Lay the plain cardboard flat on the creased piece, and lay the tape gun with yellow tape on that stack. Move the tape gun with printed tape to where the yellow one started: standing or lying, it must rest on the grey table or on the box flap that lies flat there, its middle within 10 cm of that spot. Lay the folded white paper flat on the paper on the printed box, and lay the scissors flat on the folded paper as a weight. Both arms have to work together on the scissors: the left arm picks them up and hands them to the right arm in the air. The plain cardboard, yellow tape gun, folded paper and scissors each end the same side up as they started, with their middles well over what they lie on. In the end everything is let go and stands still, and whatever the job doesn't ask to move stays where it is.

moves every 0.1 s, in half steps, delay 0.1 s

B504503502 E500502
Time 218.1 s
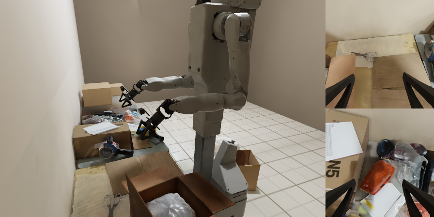C519 R419622615425564483465483592090e563588659 L469617474429561464466515593089e607588536 E500564

B508506501
B512509500
B514511500
B515512500
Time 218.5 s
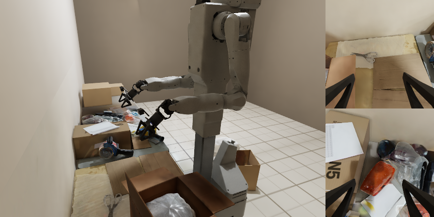C519 R418622614425564483464483592090e562588658 L468617472429561464466515593089e606588535 E500564

B515512500
B516512500
B516513500
B516513500
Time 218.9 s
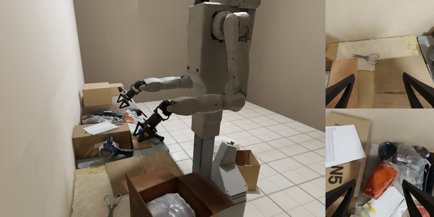C519 R415622609425564483464483592090e559588653 L466617468429561464466515593089e604588530 E500564

B516513500
B516513500
B515512500
B515512500
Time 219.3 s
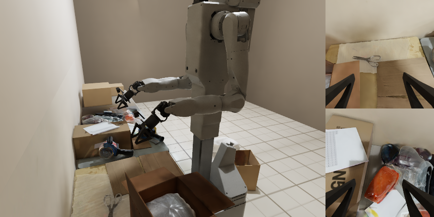C519 R413622605425564483464483592090e556588649 L463617464429561464466515593089e601588526 E500564

B515512500
B516512500
B516512500
B516513500
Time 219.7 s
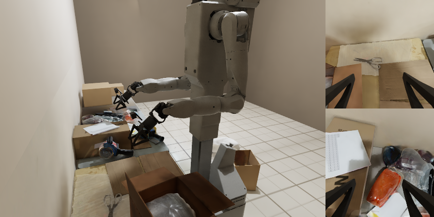C519 R410622601425564483464483592090e554588645 L460617460429561464466515593089e599588522 E500564

B516513500
B515513500
B515513500
B515512500
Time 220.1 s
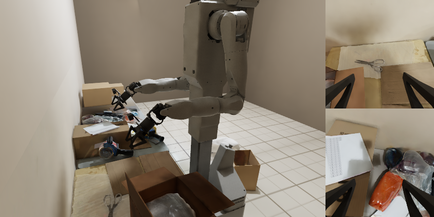C519 R407622597425564483464483592090e551588641 L458617455429561464466515593089e596588518 E500564

B516512500
B516512500
B516512500
B516513500
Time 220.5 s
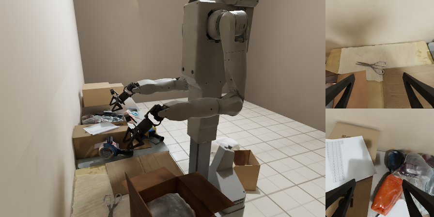C519 R405622593425564483464483592090e548588637 L455617451429561464466515593089e593588514 E500564

B516513500
B516513500
B516512500
B515512500
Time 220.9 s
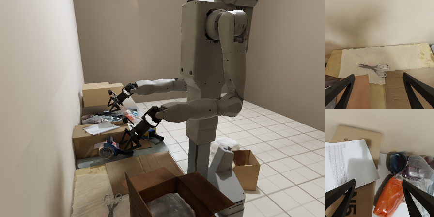C519 R402622588425564483464483592090e546588632 L452617447429561464466515593089e591588509 E500564

B515512500
B515512500
B515512500
B516513500
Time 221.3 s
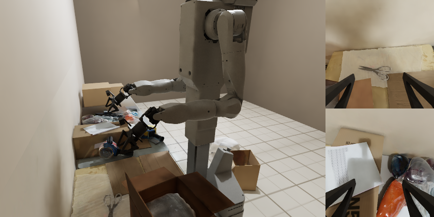C519 R399622584425564483464483592090e543588628 L450617443429561464466515593089e588588505 E500564

B516513500
B516513500
B516513500
B516512500
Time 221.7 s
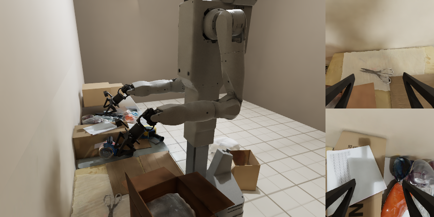C519 R397622580425564483464483592090e540588624 L447617439429561464466515593089e585588501 E500564

B515512500
B515512501
B515512500
B516512500
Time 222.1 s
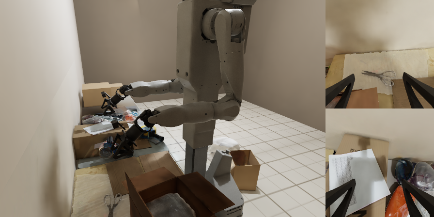C519 R394622576425564483464483592090e538588620 L444617434429561464466515593089e583588497 E500564

B516512500
B516513500
B516513500
B516513500
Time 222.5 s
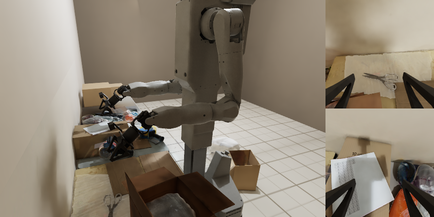C519 R391622571425564483464483592090e535588615 L442617430429561464466515593089e580588492 E500564

B516513500
B515512500
B511509500
B508506500
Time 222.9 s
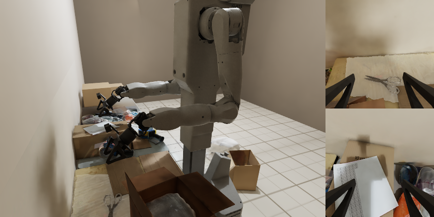C519 R389622567425564483464483592090e533588611 L439617426429561464466515593089e577588488 E500564

B504503500
hold
hold
hold
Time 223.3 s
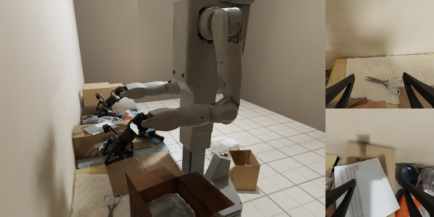C519 R388622566425564483464483592090e532588610 L438617425429561464466515593089e577588487 E500564

R518504486503492499461 L500506506497508492500
R537506469505484498461 L501514513494514487500
R554508458508476497476 L502520511492518482500
R560512465510476497500 L503520508490518481500
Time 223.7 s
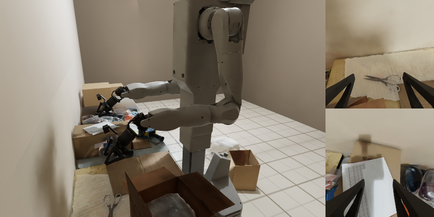C519 R392622560427565478458483589051e533587612 L438620428431565468474519595089e578587483 E500564

R550510474509480499500 L501514503491516484500
R552508470507480498500 L500514506491518484500
R555508463508476497500 L501518509490518481500
R551506466508478497500 L502514507491516484500
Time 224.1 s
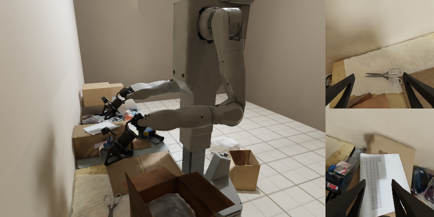C519 R403625553432567470444479580050e536586620 L439624431435571473489526596089e579586474 E500564

R549508472509480499500 L501514503491516484500
R554508465509478499500 L500516506492520482500
R551508468507478498500 L500514504491518484500
R551508466508478497500 L500510500489516485500e488488463
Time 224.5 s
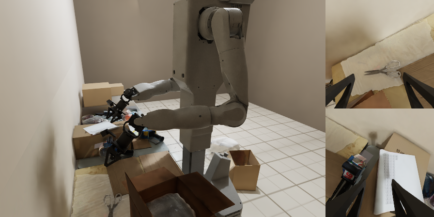C519 R414627544439570464432476569050e536585626 L439629435441578478506531595089e578583464 E500564

R554506465510478497500 L500516504489518483500e486486465
R545504470507480498500 L498516510493516485500
R548504465505478498500 L498514510493516485500
R551506462507476498500 L499512502489516483500
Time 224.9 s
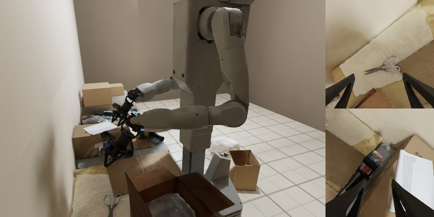C519 R425629537447574459422475557050e535583631 L439633438447583481521535591089e576581457 E500564

R548504465506478500500e494496511 L498510499489516483500
R541502464506478500500e490498505 L497510501491516484500
R545506459509478499500 L497512503489518483500e473484469
R543506459507478498500 L497510501490516486500e475488480
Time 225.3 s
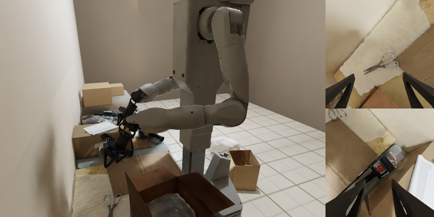C519 R436632530455577455413474542050e534582634 L440636441456588482537537585089e572577449 E500564

R538508461507478498500 L496512505491516484500
R533512463508476501500 L499518513492520482500
R523510468506480500500 L497510501490516486500
R528520466507480498500e480504486 L493506495490514486500
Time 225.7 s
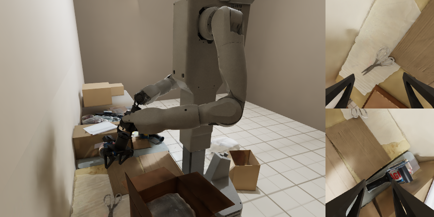C519 R446635520464580452407474526050e529582634 L441641446465592483553535577089e566574445 E500564

R533528457507476498500e478504479 L493512502489518483500e464488488
R526524461505482498500 L494510504492516486500e470496499
R524524453505480498500 L491510512494516487500
R525532452507476498500 L499520521492520482500
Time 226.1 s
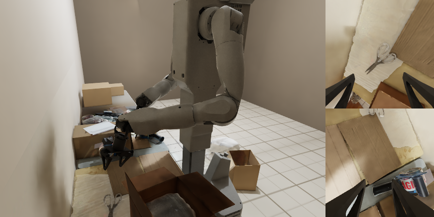C519 R453641514473583452404475510050e524582632 L440644445473594480565533568089e560572442 E500564

R513528460506480500500 L493512512492518486500
R512528457504480500500 L487506501492516488500e468496505
R518536451505476498500e476508457 L492512499491518484500e468500511
R512534457507480498500e480508456 L498520512493516485500
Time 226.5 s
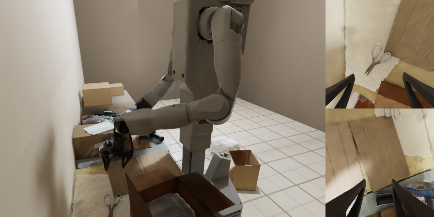C519 R458649506482586452403476493050e518583627 L441648448482596477577528557089e554570441 E500564

R514538456504484500500 L503534514495516485500
R519548456503482497500 L503542497493518485500
R516552463505484498500 L505542487493516485500
R508550469504488500500 L506546479494514487500e484510524
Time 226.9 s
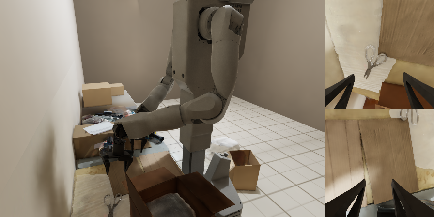C519 R462659499490588454404479480050e514584618 L443656450490596475586521546089e549570443 E500564

R504546472502492501500 L509550476493512489500e489514528
R504542478 L514552486497510490500
R504534482500496500500 L521550495499508491500
R502520488 L510528495498504495500
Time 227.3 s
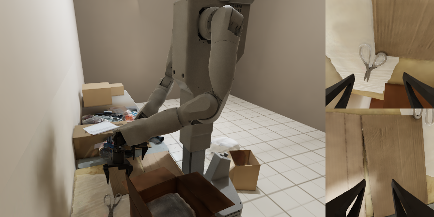C519 R464668495493589455405480475050e513585612 L445665445495596472591516538089e546571446 E500564

R497514490 L505520491499504497500
R497514490 L503518493499504497500
R498516493 L503516493
R498512493 L502514494499504497500
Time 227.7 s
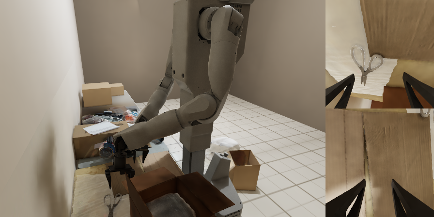C519 R465673494494589455406480473050e513585609 L447670443497596471592514536089e546572448 E500564

R498510493 L500512494
R497508492 L500512494e499506515
R497508490 L500510494498502499500e499508515
R497508490 L503514499
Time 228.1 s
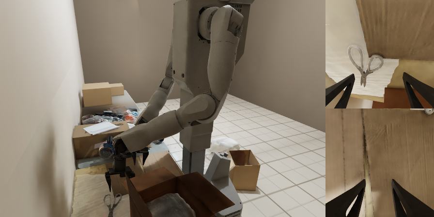C519 R465675493494589455406480473050e513586608 L446672441497595470593513534089e545572449 E500564

R498504493 L507514505
R498498495 L505508504
R495496496 L501502503
R497496497
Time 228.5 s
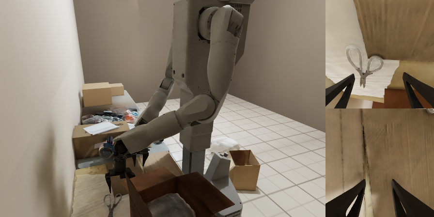C519 R465676493494589455406480474050e514586607 L447674441498595470593513534089e545573450 E500564

R498496495
R497496497
R497496497
R499498497
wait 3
L506504500501502498460
L511506498501502498460
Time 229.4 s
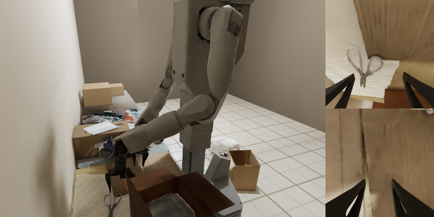C519 R464676493493589455406480474050e513586606 L447674441498595470593513534082e545573450 E500564

L515508495500500500460
L515510495500498500460
L517510494500498500462
L513506494500500500478
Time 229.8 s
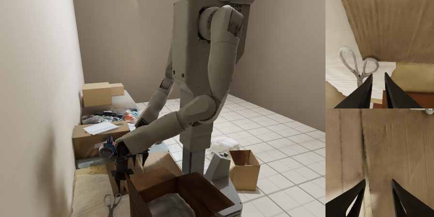C519 R464676493493589455406480474050e514586606 L449676441498595470594512533012e546573450 E500564

L514506492
L514506492
L508504495
L508506497
